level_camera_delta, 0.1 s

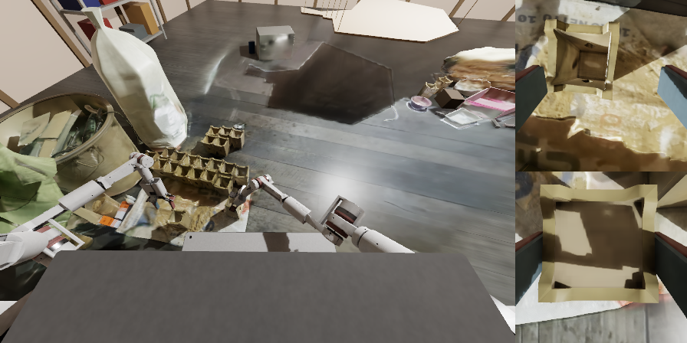R -148 916 394, -41 90 13, 31 1 95, 69. L -487 839 334, 6 95 -31, -100 6 1, 78. Base. Camera 1046, 0 83 56, 100 0 0

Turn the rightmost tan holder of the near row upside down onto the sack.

R499503500500500500459 L500500500500500500501 B500500500
